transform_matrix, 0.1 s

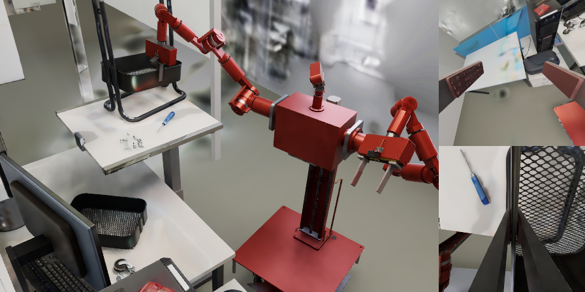R 322 -699 547, 11 -8 -99, -2 -100 8, 6. L 473 398 560, 78 0 -62, -31 -87 -39, 94. Base. Head -61 23. Camera 1534 676 1391, -64 -53 -56, -64 77 0
right matrix: 0.994 -0.017 0.107 0.322 -0.009 -0.997 -0.079 -0.699 0.108 0.078 -0.991 0.547; gripper: 0.006
left matrix: 0.539 -0.314 0.782 0.473 -0.498 -0.867 -0.005 0.398 0.680 -0.386 -0.623 0.560; gripper: 0.094
base: 0.000 0.000 0.000
head: -1.065 0.400

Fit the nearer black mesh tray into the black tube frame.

right matrix: 0.999 -0.016 0.039 0.322 -0.012 -0.997 -0.077 -0.698 0.040 0.077 -0.996 0.537; gripper: 0.000
left matrix: 0.539 -0.314 0.782 0.473 -0.497 -0.867 -0.005 0.398 0.680 -0.386 -0.623 0.560
